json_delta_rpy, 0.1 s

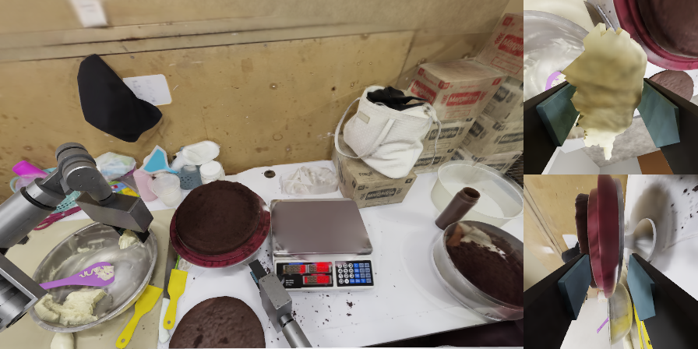R 397 26 140, 87 49 -9, -7 -5 -100, 36. L 448 354 251, 2 -5 -100, -26 -96 4, 53. Base. Camera 73 3 837, 72 0 -70, 0 -100 -1

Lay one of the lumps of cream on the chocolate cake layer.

{"right": {"grip": 0.43}, "left": {"position": {"x": 1.5, "y": -2.6, "z": 3.7}, "rotation": {"roll": -0.1, "pitch": -0.2, "yaw": 0.0}, "grip": 0.61}}
